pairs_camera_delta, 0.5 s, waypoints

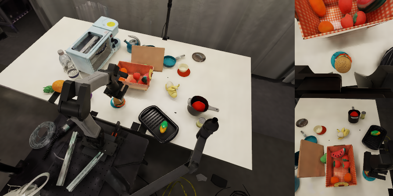R -197 6 984, 13 32 94, 90 36 -24, 74. Camera 918, 0 -54 -84

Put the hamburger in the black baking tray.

position x=+6 y=+5 z=+43 rotation rx=+1.1 ry=+0.3 rz=-0.1 grip=-1
